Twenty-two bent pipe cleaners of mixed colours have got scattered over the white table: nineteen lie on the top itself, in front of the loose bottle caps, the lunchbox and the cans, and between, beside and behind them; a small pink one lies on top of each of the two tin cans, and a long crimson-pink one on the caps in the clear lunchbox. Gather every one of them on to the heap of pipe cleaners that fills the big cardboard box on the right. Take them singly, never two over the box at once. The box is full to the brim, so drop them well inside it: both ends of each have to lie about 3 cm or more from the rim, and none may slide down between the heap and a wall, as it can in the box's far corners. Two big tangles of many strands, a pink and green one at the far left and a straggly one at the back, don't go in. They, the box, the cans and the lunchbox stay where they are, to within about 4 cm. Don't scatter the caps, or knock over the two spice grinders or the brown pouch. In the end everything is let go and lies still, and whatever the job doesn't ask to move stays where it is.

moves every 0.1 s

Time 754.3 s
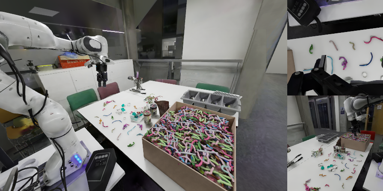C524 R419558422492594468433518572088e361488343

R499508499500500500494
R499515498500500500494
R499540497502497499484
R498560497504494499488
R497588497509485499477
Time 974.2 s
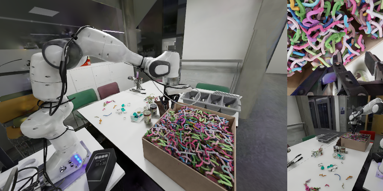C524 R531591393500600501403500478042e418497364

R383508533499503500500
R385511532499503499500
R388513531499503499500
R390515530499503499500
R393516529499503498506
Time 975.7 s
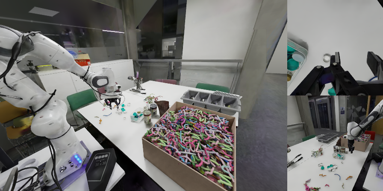C524 R424614439498600501401498490048e362486360

R417534522499503497500e492502498
R419537523499502497500
R420541525
R425546525498501500500
R429549525
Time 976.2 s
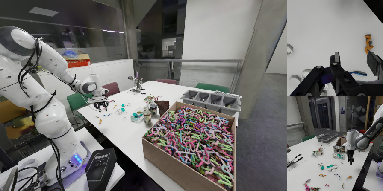C524 R393626450501600501400502492048e364487364

R443548520
R454546519
R471538514499500503500
R482532510499501504500
R490522505499500504500
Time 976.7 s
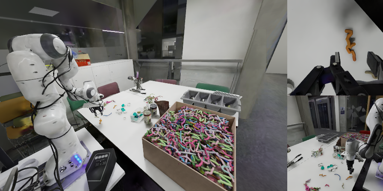C524 R379640456501600501400501494048e379488379

R495513502
R499506500
R501502498
R502501497
R503501496499498498500
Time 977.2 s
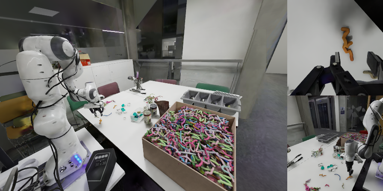C524 R378642457499600500400499494048e385490382

R502501496
R502501496
R501501496
R500501496
R499501496
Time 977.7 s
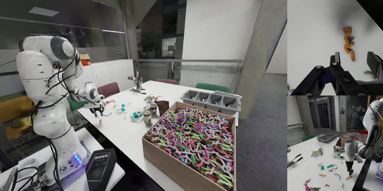C524 R378642457500600500400500493048e385490382

R499501496
R500500497
hold
hold
hold
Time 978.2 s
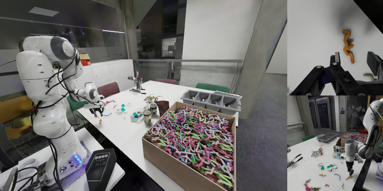C524 R378642456500600499400500493048e386490382

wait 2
R500505500
R500512500
R500525500
R497537501501501501500
R493539504501502503500
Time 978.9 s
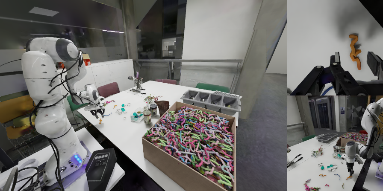C524 R381647454504600499400504493048e390492386

R490539506501502504500
R489531508501501504500
R490525509501500503500
R491518508501500503500
R492514508
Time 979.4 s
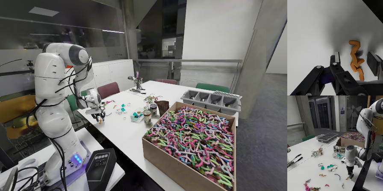C524 R380656454502600498400502494048e396497395

R493510507
R494508506
R494506505
R494505505
R494505505502499502460
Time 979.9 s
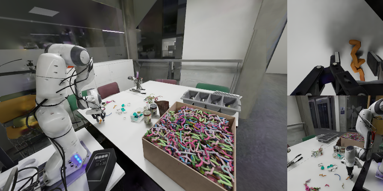C524 R380657455501600498400501494046e397498396

R494505505502499502460
R495505503501500501460
R496504502501500501466
R498502502501500500476
R499501501500500500481
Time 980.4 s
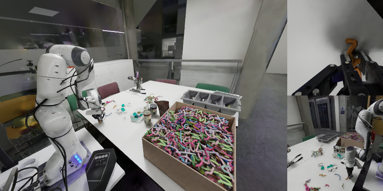C524 R378658456501600500400501494019e397499398

R499501500500500500482
R500501499500500500482
R500501499500500500483
R500501499500500500484
R500501499499500500484
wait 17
R502494498
R503486497
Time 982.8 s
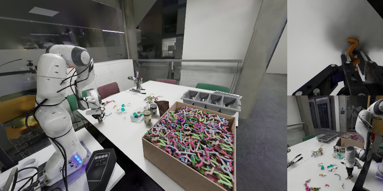C524 R378658456500600500400500494017e396498397

R514470490499501500490
R526455482
R549440467500502497490
R567433453500503495490
R581432438499504492490e371468410
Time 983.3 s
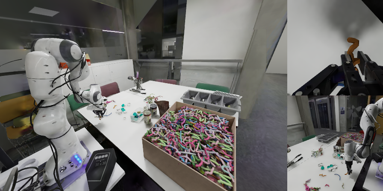C524 R384646455492600500400492499017e390492384

R590429429499506491490e367480410
R596426426500508491490e374491412
R597423428501510491490e389501420
R589428432502511492490
R580437434501512494490
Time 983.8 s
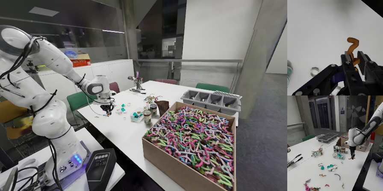C524 R416623435497600500401497512017e362487362

R576447435501513496490
R575453436500514497490
R576457436499514498490
R576458438498515498490
R577459440498515499490
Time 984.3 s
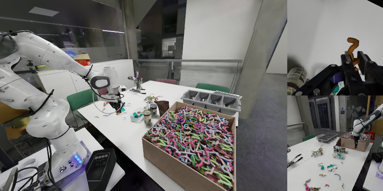C524 R445607415500600501405500532017e355488358

R577461441498515500490
R577466442498514501490
R578470443499514502490
R579475444499513502490
R581479445499513503490
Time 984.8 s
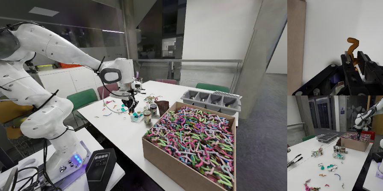C524 R475595394503600501414502551017e367486361

R582484445499511503490
R583489445499511503490
R584498446499509503490
R584505446499508503490
R577518452499506503490
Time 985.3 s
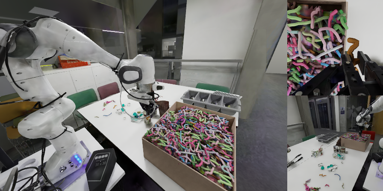C524 R505593374503600500422502563017e391486360

R570528456500505503490
R554536468500503502490
R542540476
R529533486
R519524492
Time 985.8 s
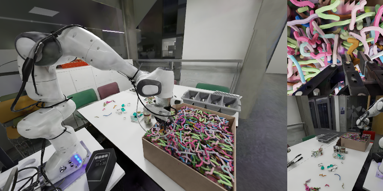C524 R521609364499600500425499567017e413493357

R512509495
R508498496
R506492495500499498518
R504491495500499498518
R502493496500499499518
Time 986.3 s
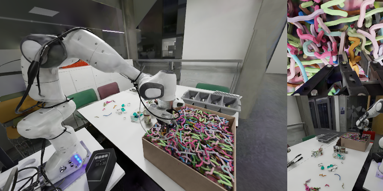C524 R524611363500600500425500567030e416495356

R500495497500499499509
R498497499
R497497501
R497498501
R497499501
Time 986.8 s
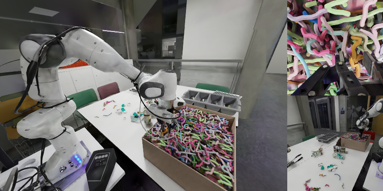C524 R525610363500600500425500566035e416494356

R496500500
R496501500
R496501499
R497501500
hold
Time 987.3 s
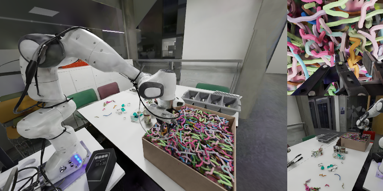C524 R524610363500600500425500566035e415494356

hold
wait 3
R500493501
R499485502
R488472512
R476462522
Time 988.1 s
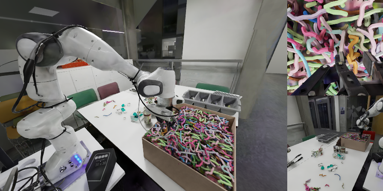C524 R523606364502600500424502565035e412493357

R454460539
R437462553500503502500
R424471564501504502500
R417479568501505502500
R414488568501505502500
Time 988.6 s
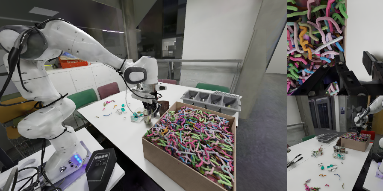C524 R503595384502600499424502565035e393487362

R415493566501506502500
R416497564501507502500
R418500564501507501500
R419502563501507501500
R421504564502507501500
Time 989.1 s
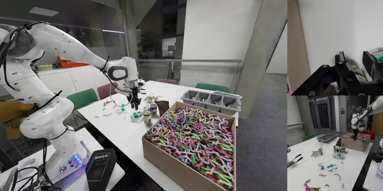C524 R474596409500600498427502568035e372486364

R422506564502507500500
R424508565502507500500
R426511566502507500500e475503491
R428513567502507500500e484502492
R429516568503507500500
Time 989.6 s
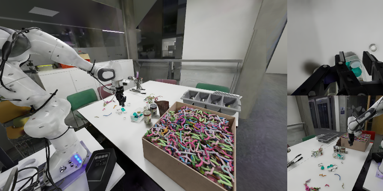C524 R445602432501600497430503571035e361487364

R429518569503507500500
R429522569503507501500
R429525570503507502500
R429531572503506503500
R429534574503506505500
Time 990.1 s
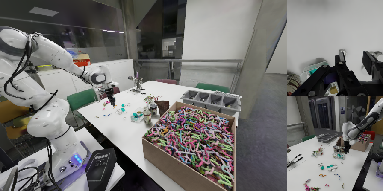C524 R419612453505600498434505575035e362488367

R430539575503506506500
R432542576503505506500
R439548572503505507500
R444554569503505509500
R455556558503506512500
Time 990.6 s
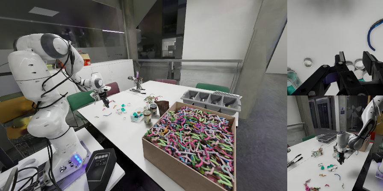C524 R397627472509600500435506575035e385489380

R464558546501506512500e581541560
R477550532500506509500e554537550
R486540523499505506500
R493524518499504503500
R497512516500503502500
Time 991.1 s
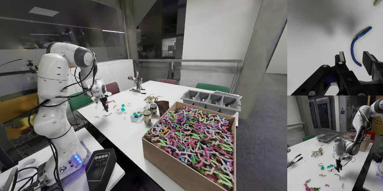C524 R390642479500600500436500577035e403498393

R499505514500503501500
R500502512500503500500
R500502511500503500500
R499503510500503500500
R499503508
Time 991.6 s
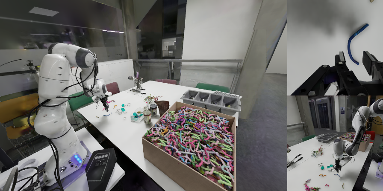C524 R390642481500600501437500578035e404499394

R499504505
R500503502
hold
hold
R501499498
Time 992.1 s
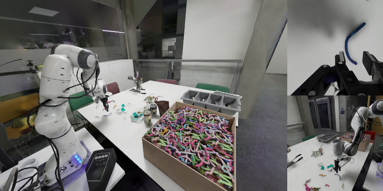C524 R389643482499600501438499579035e405501396

R501498498
R501498498
R501498498
R500498499
R500498499
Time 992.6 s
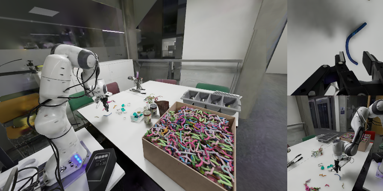C524 R390643482500600500438500579035e405501396

R500498499
R500498499
R500504499
R501510499
R501523499
R501535499500501500500
R499539500
R496539504501502503500
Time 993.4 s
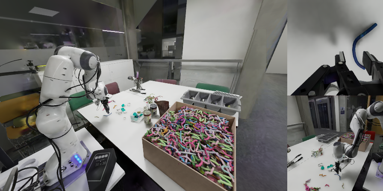C524 R391650480503600498438503579035e406503399

R495532506501501503500
R496526507502501503500
R496519507502501503500
R496515506503501503500
R496512506503501503500
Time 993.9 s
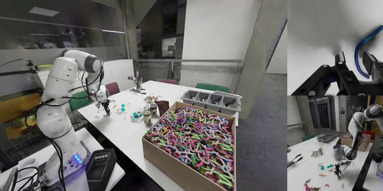C524 R391656480502600498439503579035e408508404

R496509505502501503500
R496508505502500502500
R496507504502500502500
R496507504502500502466
R496507503502501502466
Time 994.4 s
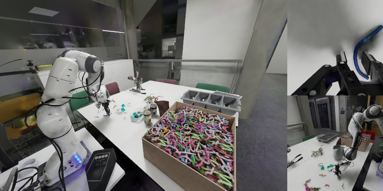C524 R391657481502600498439502579026e408508404

R496507503502501502470
R497505502501500502480
R499503501501500501489
hold
hold
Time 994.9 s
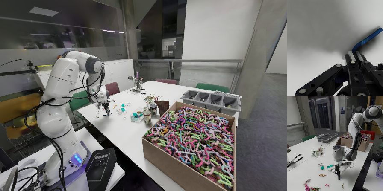C524 R390658482501600500439500579005e409509405

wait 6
R499501499
R499501499
R499501499
R500501499
R499501499
R499501499
R499501499
R499501499
R499501499
R500501499
R499501499
R499501499
R500494498
R501487498
R509470493
R516453488499499500496
R535435476499496500496
R551424463498493498496
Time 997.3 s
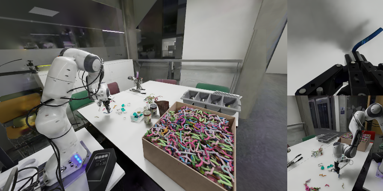C524 R394649483496600502439496579005e409504398

R565424449498490496496
R571430439497487495496
R574439433496485494496
R574447430495483494496
R573453430494481493496
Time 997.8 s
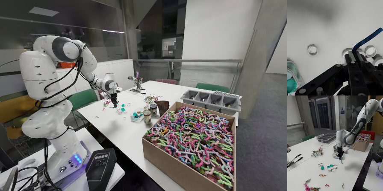C524 R422626470495600505428493569005e396490378

R572455431495479493496
R571457434495478494496
R571459436496477496496e457494487
R570461439496476498496
R568463443497476500496
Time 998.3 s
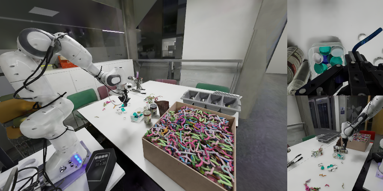C524 R453613448502600501412501548005e383487372

R567464448498475501496
R568465450498474501496
R570467450498473501496
R571470451498473502496
R572474453498473503496
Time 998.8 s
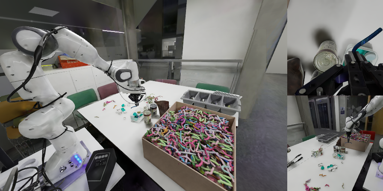C524 R482602429504600501402504520005e389487369

R573477455498473504496
R575479456499474504496
R576480458500475504496
R577482458500476505496
R578483459500477505496
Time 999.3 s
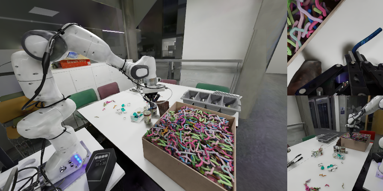C524 R512596409504600499400504491005e406491364

R579486460500479504496
R581488460501480504496e563532488
R581492460502482504496e565539489
R582495461502483504496
R578502466501486504496
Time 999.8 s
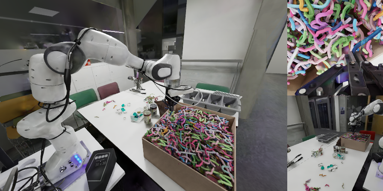C524 R542595390503600498404503472005e427502359

R574508471501488504496
R560517480502491503496
R548522488502493503496
R531519496502494502496
R518513503502495502496
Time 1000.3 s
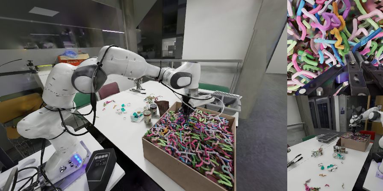C524 R561606380502600498406501465005e444518357

R508500507502496502496
R503491507502496502496
R500488505502497502518
R498488504502497502518
R498488504502497502516
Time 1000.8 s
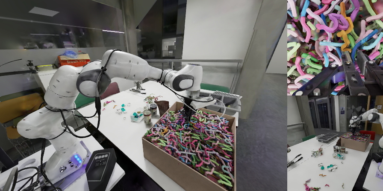C524 R563608380502600499406501465019e446522357

R497488504502497502506
R498489505502497501500
R498492506
R498496506
R497498504
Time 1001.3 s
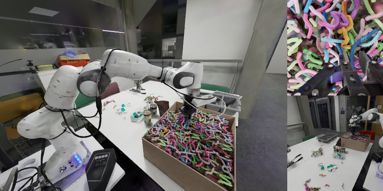C524 R563605381501600499408500462022e446522357

R498499502
hold
hold
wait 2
R499500498
hold
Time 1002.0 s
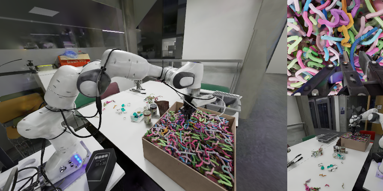C524 R563605382500600500407500462022e446522357

hold
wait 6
R498495500
R499490500
R499480500
R498472500
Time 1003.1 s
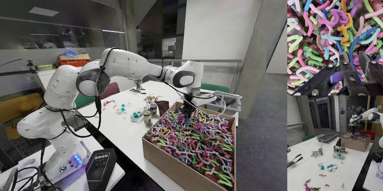C524 R562603382501600500407501462022e445521357

R499472500
R500475500
R502485500
R502493500
R503497500
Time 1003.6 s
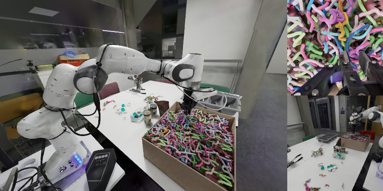C524 R562596382501600500407501462022e444519357

R503499500
R503499500
R503499500
R503499500
R504500500
R504501501
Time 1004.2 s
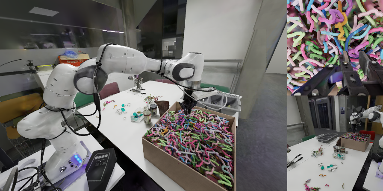C524 R562595381500600500407500462022e444519357

R503502501
R503503501
R502502502
R501501502
hold
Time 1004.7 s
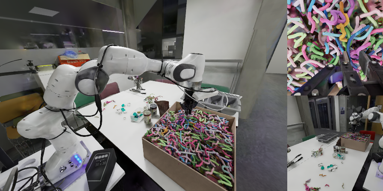C524 R563596381500600501407501462022e445520357

hold
hold
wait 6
R497499502e498498502
R491496514498499500500e494492507
R481493531497496500500e487483514
